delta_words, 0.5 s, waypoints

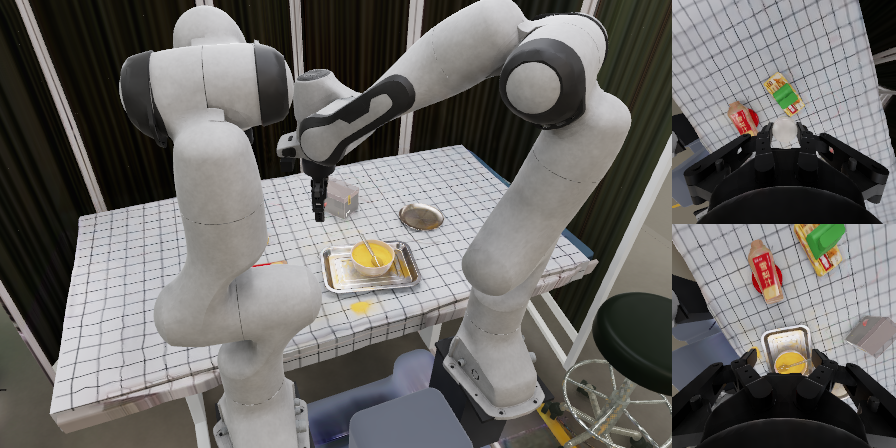R -35 665 928, 3 100 3, 6 -3 100, 85. L -239 659 1042, 1 100 0, 9 0 100, 37. Camera 889, 0 61 79, 100 0 0

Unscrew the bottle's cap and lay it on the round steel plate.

R right 166 up 135 away 27 tipnear 1 cw 21 tipleft 2 close 1 L right 132 down 28 away 24 tipaway 1 cw 11 close 36
